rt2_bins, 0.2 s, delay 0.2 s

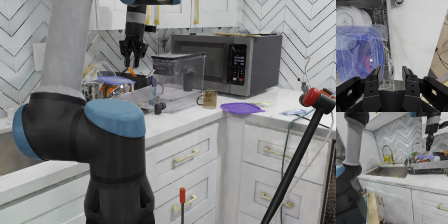R 668 -77 245, -5 13 -99, -71 -70 -5, 36. Camera -628 5 410, 95 -17 -27, -17 -98 0

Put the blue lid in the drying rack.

0 128 128 127 128 128 128 1
